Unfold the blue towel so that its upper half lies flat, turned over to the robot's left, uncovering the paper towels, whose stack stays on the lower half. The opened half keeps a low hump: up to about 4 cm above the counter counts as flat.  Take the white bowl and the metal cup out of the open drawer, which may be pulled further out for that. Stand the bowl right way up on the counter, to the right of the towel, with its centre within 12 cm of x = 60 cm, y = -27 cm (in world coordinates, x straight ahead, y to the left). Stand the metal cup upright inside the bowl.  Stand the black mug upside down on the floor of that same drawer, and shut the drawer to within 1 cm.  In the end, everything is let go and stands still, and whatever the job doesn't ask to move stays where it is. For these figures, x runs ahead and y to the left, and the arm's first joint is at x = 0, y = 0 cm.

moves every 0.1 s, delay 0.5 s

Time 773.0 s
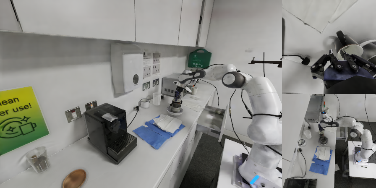C522 R594634535473596501493499400036e657548425

R500500499
hold
hold
hold
hold
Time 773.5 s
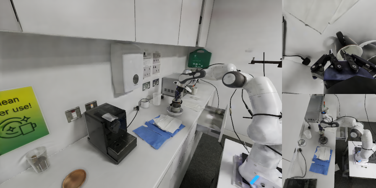C522 R594633535474597502493500400036e657547424

R500500501500500500464
R500500501500500500464
R500500501500500500467
R499500501500500500477
R499500501500500500486
R499500500500500500495
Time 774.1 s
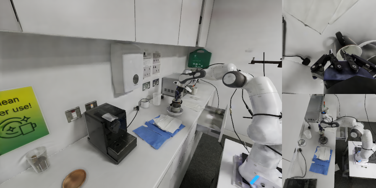C522 R595633534474597502492500400035e657547424

R499500500500500500495
R499500500500500500495
hold
hold
hold
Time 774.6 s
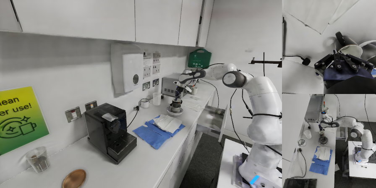C522 R595633535474597502492500400006e657547424

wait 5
R500487502
R501475503
R505464503500502500495
R511455501499504500495
R522460494499510500495
R531469488499516501495
R540480480499520501495
R544488473499523502495
R544492466499524502495
R542494461500525502495
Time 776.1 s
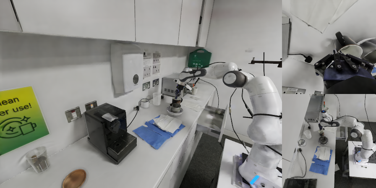C522 R595627536475597503489501401006e657545422

R537494454500524502495
R532494449501523502495
R528494446501522502495
R527494445501521502495
R526494445501521502495
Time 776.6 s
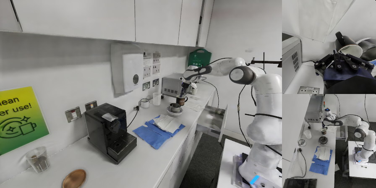C522 R609622532478597509464500407006e660536413

R525494446501521502495
R521494446502523502495
R517494445502524502495
R510494444502525502495
R505494444502526502495
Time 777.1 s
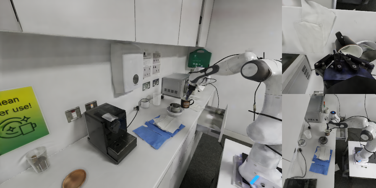C522 R619623517481597514440500420006e662526397

R500495446503526501495
R499496452503524501495
R500495464503517500495
R501501477503511500495
R501505488503507499495
